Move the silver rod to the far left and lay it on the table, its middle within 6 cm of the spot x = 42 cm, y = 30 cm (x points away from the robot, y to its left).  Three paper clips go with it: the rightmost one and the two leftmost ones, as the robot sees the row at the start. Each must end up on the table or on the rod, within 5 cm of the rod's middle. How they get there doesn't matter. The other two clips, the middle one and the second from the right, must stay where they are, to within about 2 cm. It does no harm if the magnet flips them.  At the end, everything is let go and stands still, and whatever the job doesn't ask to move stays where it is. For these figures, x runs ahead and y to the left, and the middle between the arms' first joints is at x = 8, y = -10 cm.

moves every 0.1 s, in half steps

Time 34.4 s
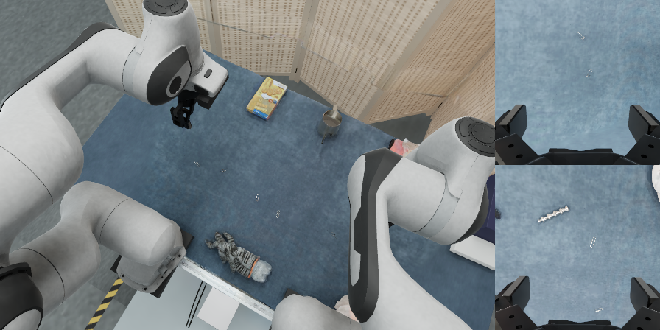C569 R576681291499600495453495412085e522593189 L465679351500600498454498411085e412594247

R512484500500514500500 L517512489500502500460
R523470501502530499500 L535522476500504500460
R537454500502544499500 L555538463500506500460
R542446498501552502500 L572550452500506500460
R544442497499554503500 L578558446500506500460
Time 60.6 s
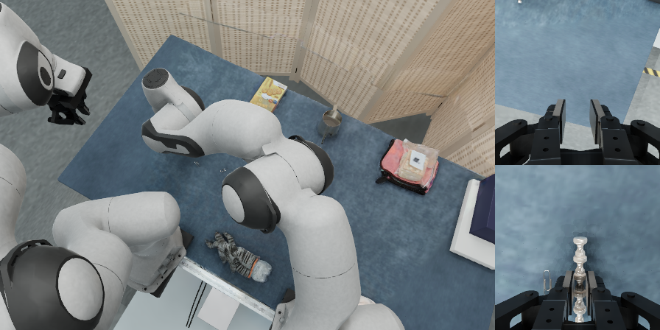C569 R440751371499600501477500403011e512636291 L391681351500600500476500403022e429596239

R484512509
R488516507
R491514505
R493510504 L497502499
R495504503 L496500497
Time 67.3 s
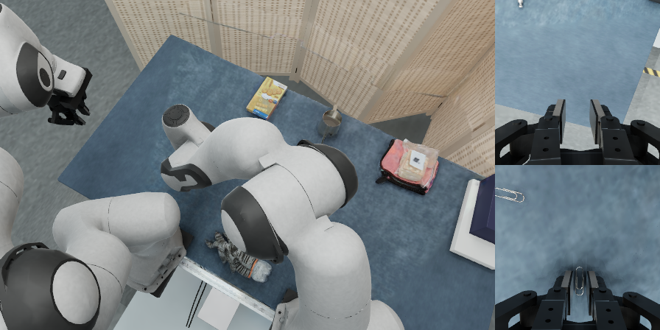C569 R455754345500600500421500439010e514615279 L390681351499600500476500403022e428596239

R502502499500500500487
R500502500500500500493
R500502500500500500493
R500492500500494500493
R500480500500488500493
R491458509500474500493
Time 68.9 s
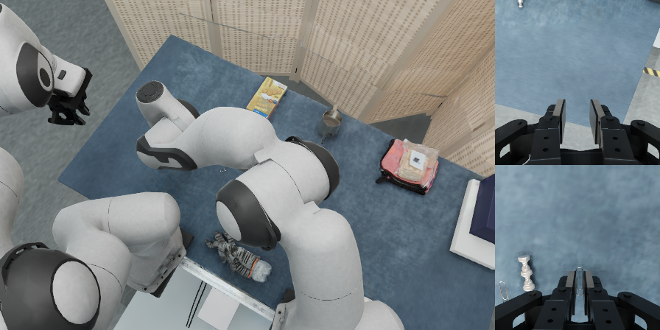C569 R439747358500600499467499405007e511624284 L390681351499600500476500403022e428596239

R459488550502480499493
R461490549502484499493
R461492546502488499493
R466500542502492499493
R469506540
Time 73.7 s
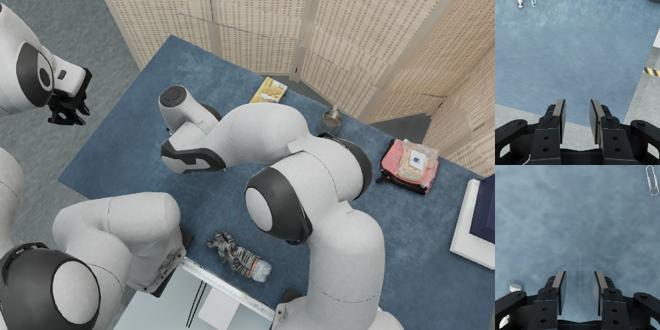C569 R455747352500600498514498401025e523618284 L390681351499600500476500403022e428596239

R595482444503464501500
R594484446503464501500
R585484451504466503500
R575484459505470502500
R560484467505476502500
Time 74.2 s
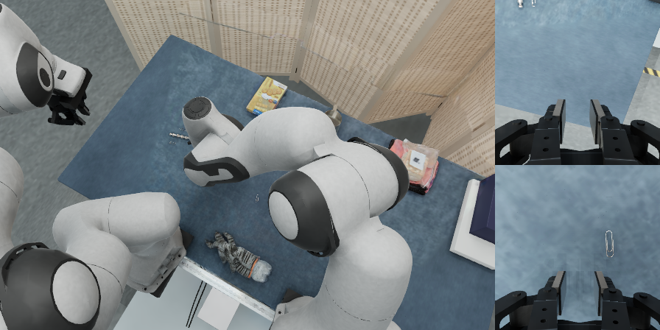C569 R470747344500600498534498406025e532611279 L390681351499600500476500403022e428596239

R547484474504480500500
R537488480503486501500
R533492484504490503500
R529500491504492503500
R527506492504494503500
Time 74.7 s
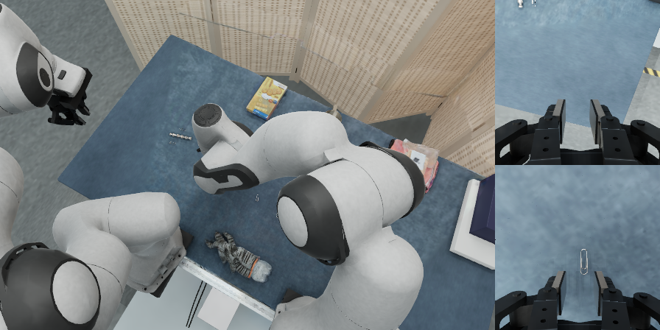C569 R476747339501600498540498408025e534608276 L390681351499600500476500403022e428596239

R523512496e496494493
R516516500
R513512507
R509512509
R504514511
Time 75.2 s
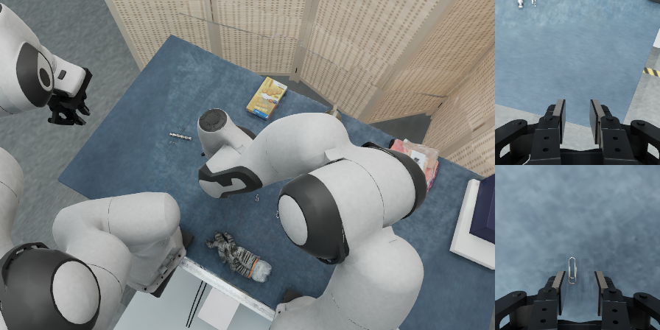C569 R478750337500600497541498409025e535608277 L390681351499600500476500403022e428596239

R502516512
R502518512
R502518512
R501518515
R501516515
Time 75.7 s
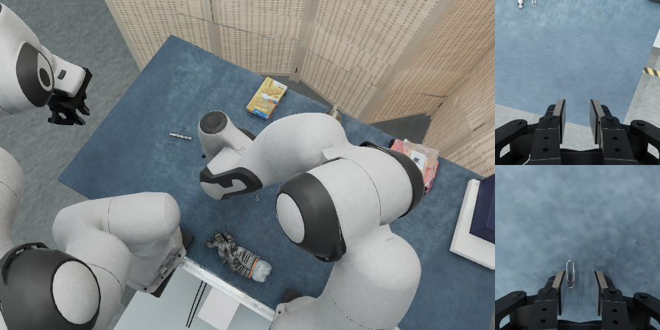C569 R478752337501600498542498409025e534608277 L390681351499600500476500403022e428596239

R501514515
R500512516
R500512516
R500512516
R498512517
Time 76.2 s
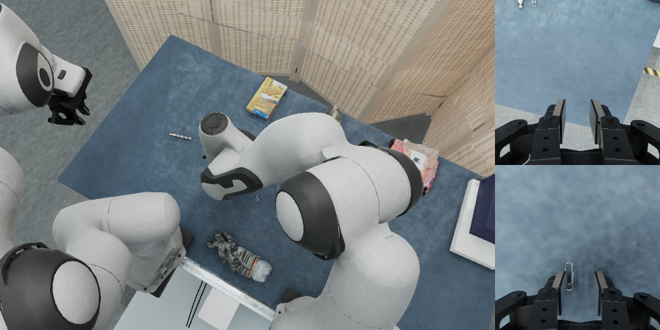C569 R478753337500600498542498409025e534609278 L390681351499600500476500403022e428596239

R498508517
R498506517
R498506517
R498506517
R500506516
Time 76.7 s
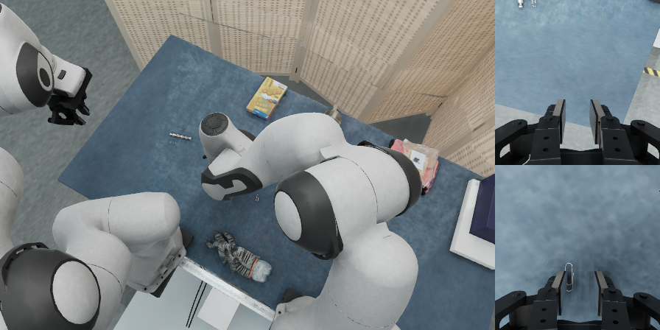C569 R478753338500600499542499409025e533609278 L390681351499600500476500403022e428596239

R500504512
R499504507
R499504503
R498504501
R499504498
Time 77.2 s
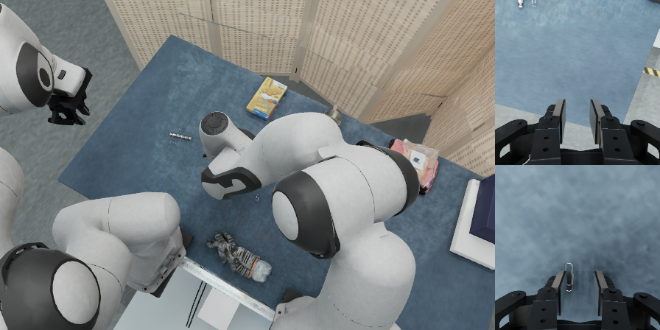C569 R478753339500600500542500409025e533609278 L390681351499600500476500403022e428596239

R499504498
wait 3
R500500496
R500500496
R500500496
R500492496
R500482496
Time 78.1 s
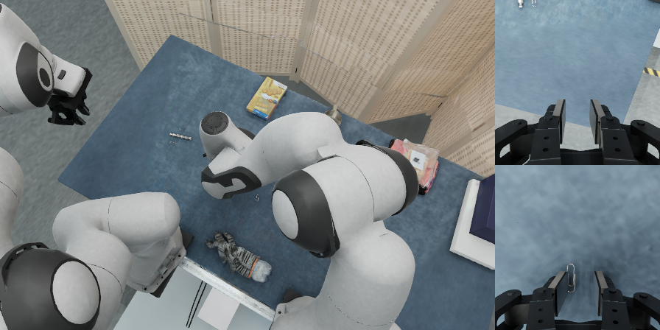C569 R478754340500600500542500409025e533610279 L390681351499600500476500403022e428596239

R500474496
R501466497
R502458499
R505450502501494497500
R509456509501494497500
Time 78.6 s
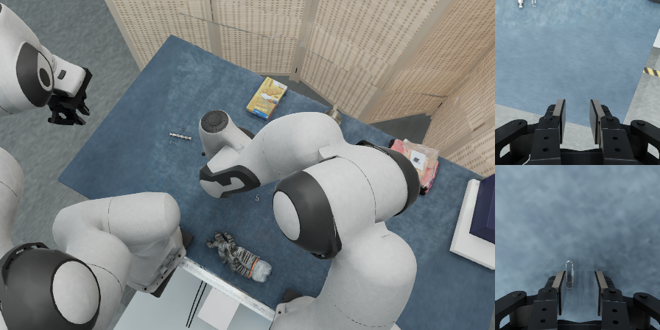C569 R477752340498600499541500409025e533609278 L390681351499600500476500403022e428596239

R510462515501494497500
R510476515501494497500
R510488515501494497500
R508494510
R508500510
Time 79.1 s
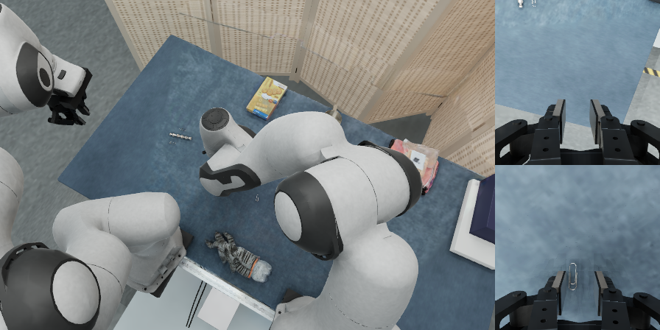C569 R477751340498600499541500409025e534609278 L390681351499600500476500403022e428596239

R508504510
R507504512
R506502515503494496500
R502498517504494498500
R504498516504494498500
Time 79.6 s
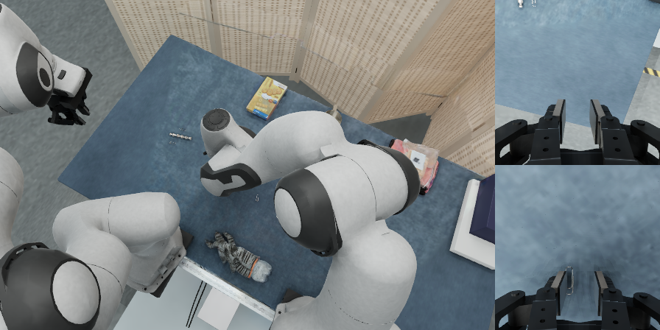C569 R478753340499600498541499409025e534610279 L390681351499600500476500403022e428596239

R503500514503494496500
R503500514503494496500
R505502513503494496500
R504502511503496496500
R504502511504496498500
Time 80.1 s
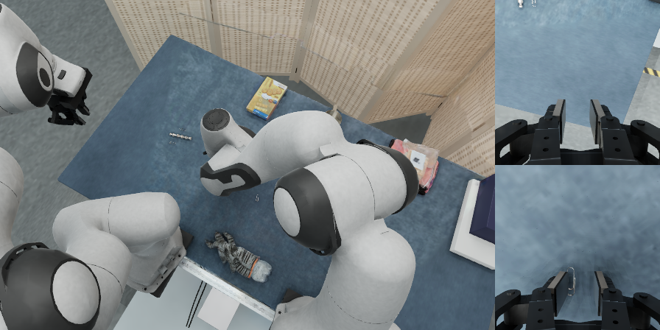C569 R478754340499600498541499409025e533610279 L390681351499600500476500403022e428596239

R504500511504496498500
R504500511504496498500
R504500511504496498500
R504500511504496498500
R504500511504496498500
R504500511504496498500
R504500511504496498500
R504500511504496498500
R504500511504496498500
R504500511504496498500
R504500511504496498500
R504500511504496498500
R504500511504496498500
R504500511504496498500
R504500511504496498500
R504492511504496498500
R504484511504496498500
R504476511
R504468511
R504460511
R505454509503498496500
R502456508
